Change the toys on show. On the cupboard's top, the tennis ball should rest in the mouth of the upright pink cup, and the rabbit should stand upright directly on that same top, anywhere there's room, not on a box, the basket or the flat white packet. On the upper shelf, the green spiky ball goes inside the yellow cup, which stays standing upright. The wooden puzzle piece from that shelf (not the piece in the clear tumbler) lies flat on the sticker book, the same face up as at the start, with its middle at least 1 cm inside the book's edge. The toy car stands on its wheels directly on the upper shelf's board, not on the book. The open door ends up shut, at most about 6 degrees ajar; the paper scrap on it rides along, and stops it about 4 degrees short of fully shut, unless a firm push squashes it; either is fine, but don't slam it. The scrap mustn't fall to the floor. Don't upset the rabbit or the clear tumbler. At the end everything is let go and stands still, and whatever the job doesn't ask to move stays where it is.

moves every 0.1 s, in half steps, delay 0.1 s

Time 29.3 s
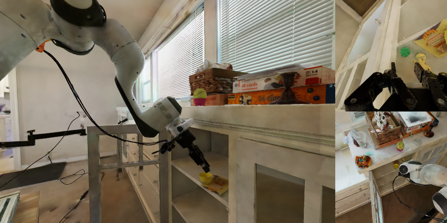C502 R543567382559577474528511595042e435438352

R575590517500516448500
R569576516502510452500
R552544512503506466500
R538518509501502478500
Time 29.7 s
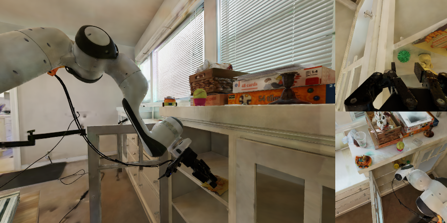C502 R550582383572562468538504592042e436456367

R526498507502500486500
R520486503502500490500
R514484502500500492500
R508488500500500492500
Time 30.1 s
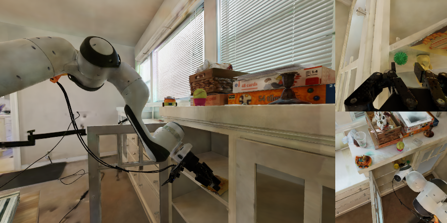C502 R554584385575558468539501592042e436462370

R504494498
hold
hold
hold
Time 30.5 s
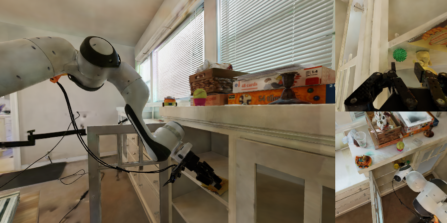C502 R555582385576556468539500592042e436462370

hold
R496502500
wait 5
R520518489
R541534481
R559548476
R573556477
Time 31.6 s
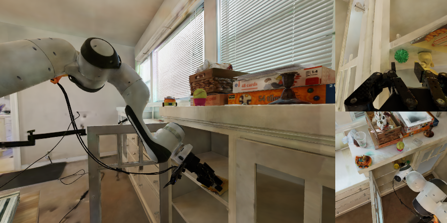C502 R556584383577555467539501592042e437464370

R570554486
R562550496504496504500
R542536507504496504500
R526524513504496504500
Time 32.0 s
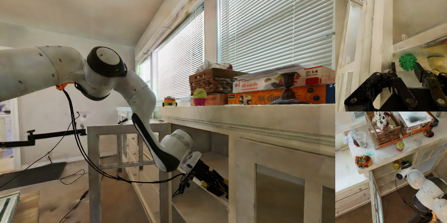C502 R564590378577554466540501592042e442471368

R516516507502496506500
R512514506502498506500
R510512506502498506500
R508510506502498506500
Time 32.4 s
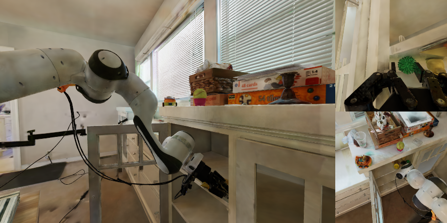C502 R566591379577554466540500592042e444474368

R506510506502498506500
R504508506
R502504504500498502460
R500502504500498502460
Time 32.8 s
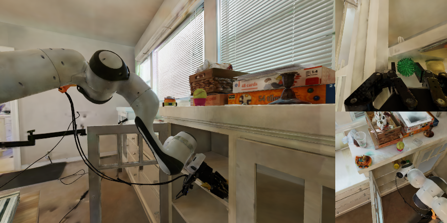C502 R567592379576556467539500592041e445474367

R498502502500500500461
R498500502500500500471
R498500500500500500474
R498500500500500500474
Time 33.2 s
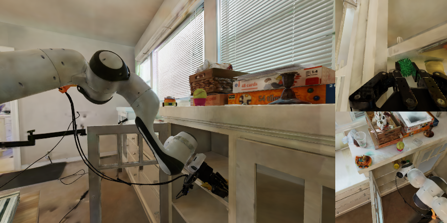C502 R567592379576556468539500592027e444474367

R498500500500500500474
hold
R494488502
R492476504
R453434526
R416392545498502502490
R397368580498502500490
R389358600498502500490
R398396610498502500490
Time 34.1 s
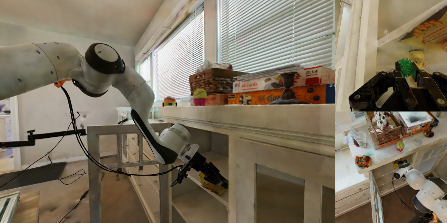C502 R561582391578556470536499593027e439467369

R414440607496500502490
R435504584
R454550568
R479546535
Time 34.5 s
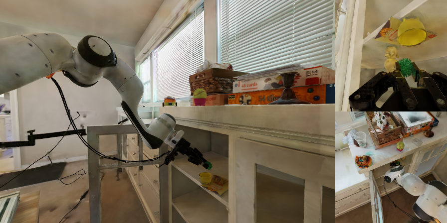C502 R548574411577557472535499594027e431460372

R500532514496502496490
R510510498496502496490
R514496494496504496490
R512488492498504496490
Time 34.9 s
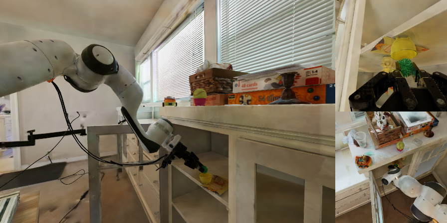C502 R545580415577558472534500594027e431464374

R508488492
R504492492
R502496494
hold
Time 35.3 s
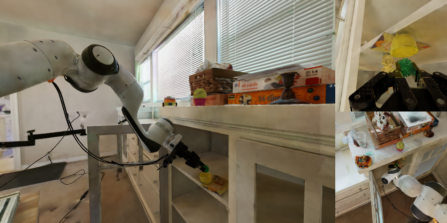C502 R547579414577557471535500594027e432464374

hold
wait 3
R502512500
R504524500
R508532500
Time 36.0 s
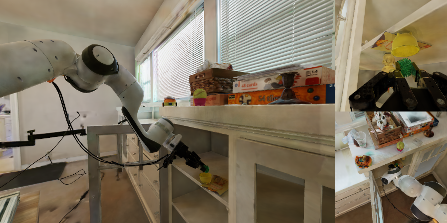C502 R547579413577556470536500593027e432465374

R510536500
R512528500
R512518502
R510508502
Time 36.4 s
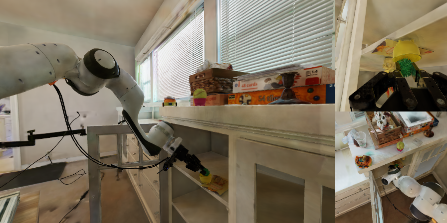C502 R547583413577556470536502593027e432468374

R508504504
R506502502
R504504502
R504504500502500500518
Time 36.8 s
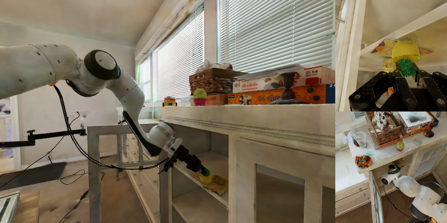C502 R548583413577556470536501593027e433469375

R502504502502500500518
R500504502502500500518
R500504502502500500511
hold
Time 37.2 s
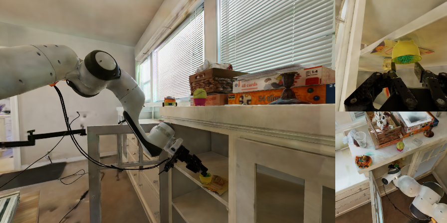C502 R548584413577556470536501593044e433469374

hold
hold
hold
hold
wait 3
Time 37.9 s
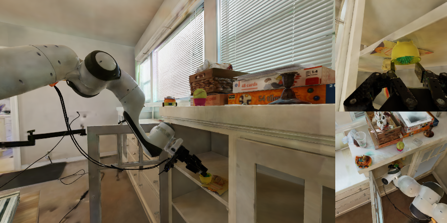C502 R548584413577556470536500593045e433469374

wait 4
R486490504
R474480511
R511466474500488500500
R550450432500478498500
R586440387500472500525
R601436356500470502525
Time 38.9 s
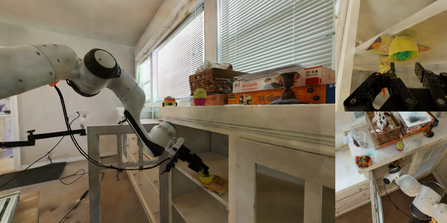C502 R553581412580555476528500596046e434468373

R566452390500480506523
R524468433500490506513
R489480480
R474486507
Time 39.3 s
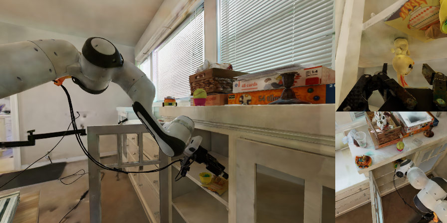C502 R566576395581556485518500598070e440464368

R474488509
R480486501
R488484490
R496484486
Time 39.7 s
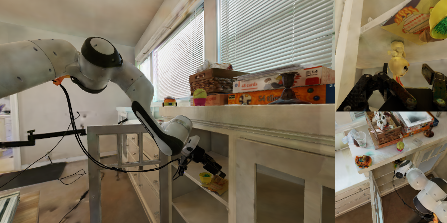C502 R563576398581557486517500599069e438463368

R502488488
R502494492
hold
hold
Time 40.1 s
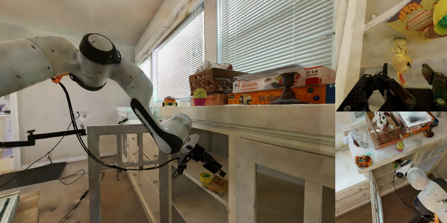C502 R563574396581557486518500598069e438461368

R502502504
R502502504
R502502504
R502502502
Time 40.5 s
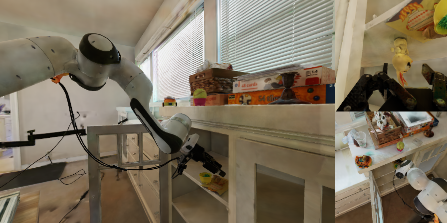C502 R563574396581556485518500598069e437461368

R504502502
R504502502
R504502502
R504504502
R504504502
R504502502
R504502502
R504504502
R504502502
R504502502
R502502502
R502504502
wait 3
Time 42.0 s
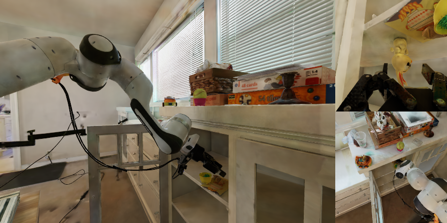C502 R563574396581556485517500598069e438462368

hold
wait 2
R510500500498506494500
R520502499498510486500
R528506499495514480500
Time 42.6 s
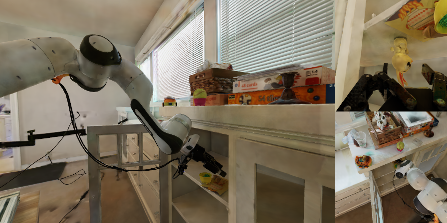C502 R564574396582555484519500598069e438463369

R532512503493514478500
R526512505495510482500
R520510507498504488500
R518506503498502494500
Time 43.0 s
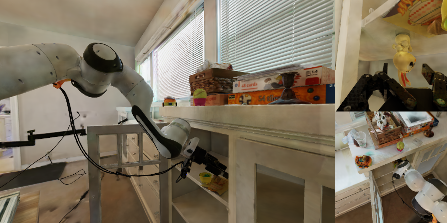C502 R568576395585548477526500597069e438468370

R520502499
R526502497
R530506493
R532510493
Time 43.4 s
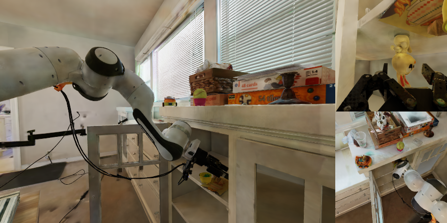C502 R570577395586546476527499596069e439471370

R534514495
R534516497
R534518499
R528516501
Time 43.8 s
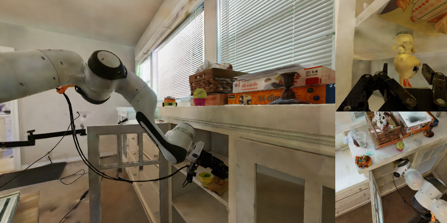C502 R575579393586545476528499596069e442474369

R522512503496496502500
R514508508496496502500
R508504510496494502500
R504502510496496502500
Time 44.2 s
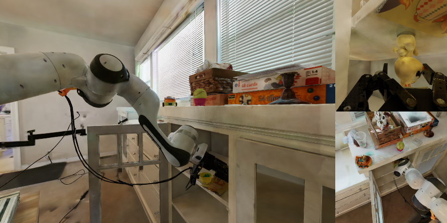C502 R578580392586545475528499596069e444477368

R502500508496496502500
R502500506496496502500
R502500504496496504500
R502500504498496502460
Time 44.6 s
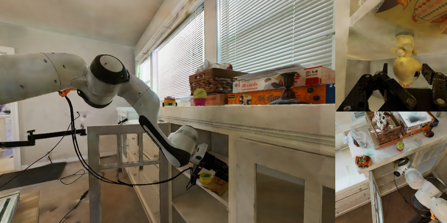C502 R578580393586545476527499596069e444478368

R502502502498498502460
R500502502500498502460
R500502502500498502460
R500502500500500502460
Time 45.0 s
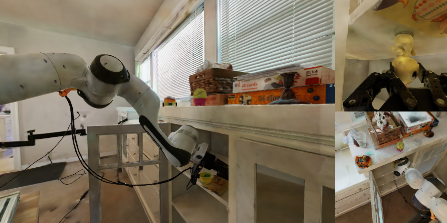C502 R578580393586545476526501596046e445478368

R498504500502500502460
R498502500502500500460
R498502500502500500460
hold
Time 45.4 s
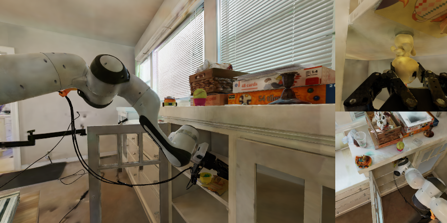C502 R578580393586545476526501597045e444478368

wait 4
R496496502
R496490504
R488484514
R481478523
R455472528500502504490
R433464528498504508490
R401454519496506514490
R376444506493508520490
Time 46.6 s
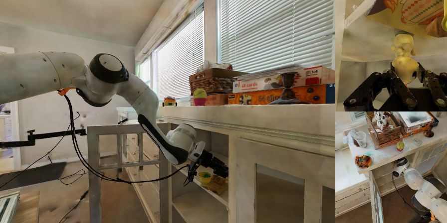C502 R574580399585548478525499597045e442475369

R352434495491510524490
R335426488491510526490
R321418482489508526490
R311412477489504526490
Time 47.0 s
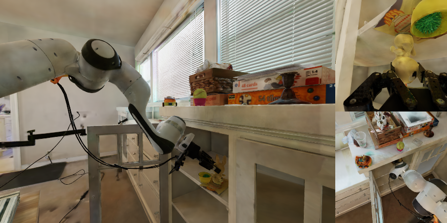C502 R558574404580556478526502597045e435461369

R309404473489502526490
R309396471489500524490
R317382470491496522490
R323370470491492518490
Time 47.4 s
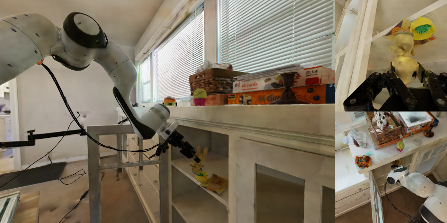C502 R535563407574564478524506597045e425442364

R337354470492488514490
R349342471494486510490
R369326473496484506490
R385316476496482502490
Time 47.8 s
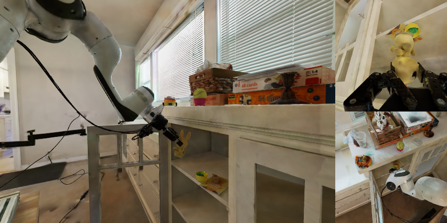C502 R516542411572568484516506598045e414425349

R407312479498480496490
R423312483500478492490
R450318490500478488490
R468324495499478484490
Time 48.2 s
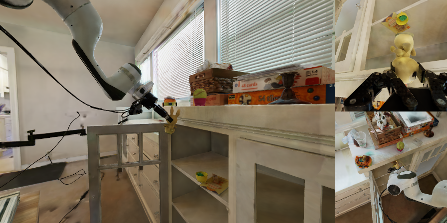C502 R506514415575566495505502600045e406413329

R496342504499478482490
R514356514497478480490
R543378529497480478490
R566396544497480476490
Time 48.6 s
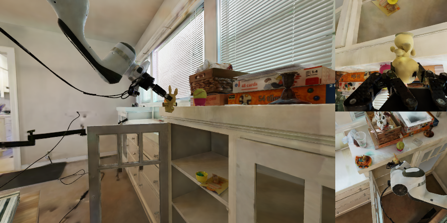C502 R507488419580559506493499600045e403410317

R590428555497482478490
R610454562497484478490
R616490562495486482490
R614514564493488482490
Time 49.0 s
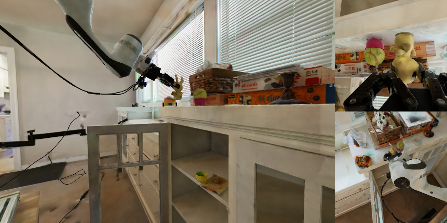C502 R518475426585551516483497598045e405411320

R582536547494492486490
R549546532494496490490
R523544519496500494490
R510534510
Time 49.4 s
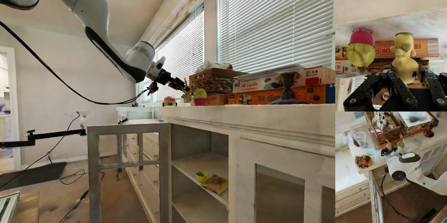C502 R530479432586547519478500598045e410414331

R506520504
R506514500
R504506498
R504504496
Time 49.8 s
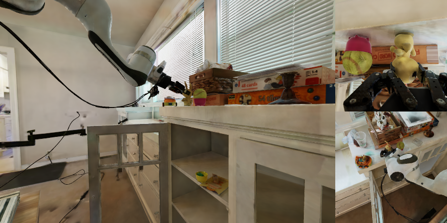C502 R530483434586547519478501597045e410415333

R504502496
R504504496
R504504496
R504504496
R504504496
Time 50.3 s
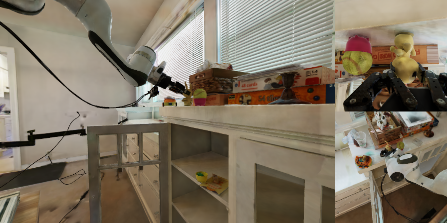C502 R530483434587546519478501598045e411415334

R502502498
R500502500500502500526
R500502500500500500526
R500502500500500500526
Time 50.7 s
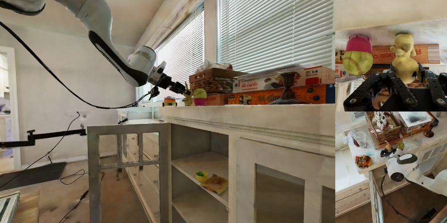C502 R531483433587546519478501598049e411415334

R498502500500500500518
R498500500500500500510
hold
hold
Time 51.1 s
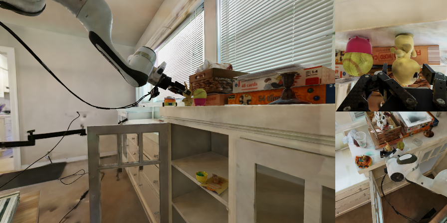C502 R531484433587546519478501598071e410415334

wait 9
R482488495
R466480491
R439468484
R417462475
R411464485494496504500
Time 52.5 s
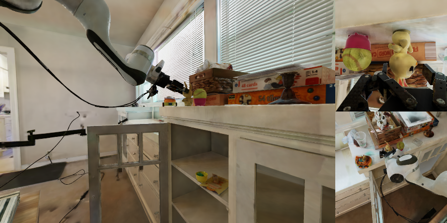C502 R527480434587545519478500598071e409414332

R416466497488488508500
R429474517480480513500
R443480532475476517500
R454486552471468517517
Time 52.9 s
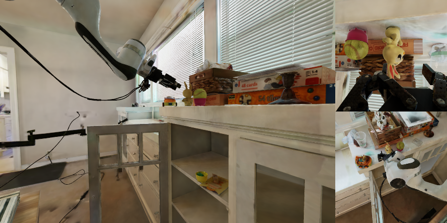C502 R517474436585547523472503596071e406412325

R462486569469462517517
R471488585471456515515
R479490595471454515505
R488496600472450513500
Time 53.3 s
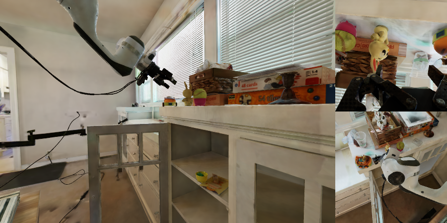C502 R511471445575558530455513588089e406412326

R492498604474448511500
R498502602476446507500
R501502600478446507500
R501504594482444505500
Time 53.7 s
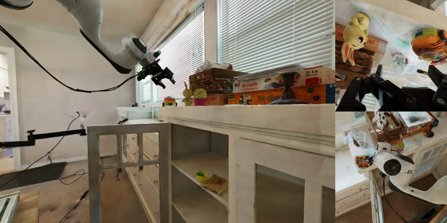C502 R507469458562568539433520572088e407414333

R503504592484444505500
R503506584488444504500
R503508580490444504500
R502512570492446506500
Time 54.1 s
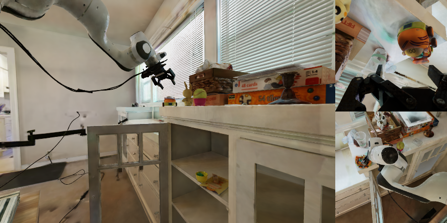C502 R505469469547573550415522549088e411418339

R502514564492448506500
R502512554494454506500
R504510548498460506500
R503508536500472504500
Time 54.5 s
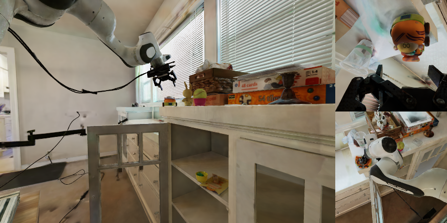C502 R505471476533575557406521526088e415421344

R503506526500484504500
R503506518500490504500
R498504514500494504500
R500504510500494504500
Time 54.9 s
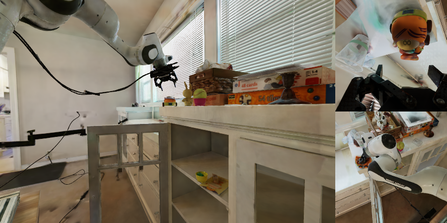C502 R505471479529576559404522520088e418423345

R500504508500494504500
R502504508
R504504506
R502502504
